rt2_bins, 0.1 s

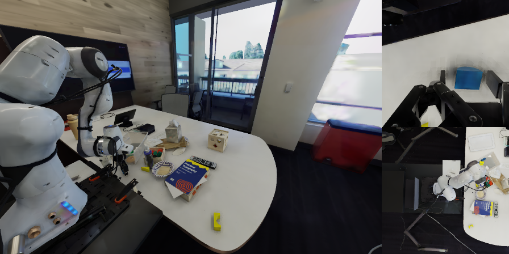R 312 174 16, -1 1 -100, 25 97 1, 62. Camera -6 -540 655, 78 45 -44, 49 -87 -1

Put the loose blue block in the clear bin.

0 128 128 128 128 128 128 77
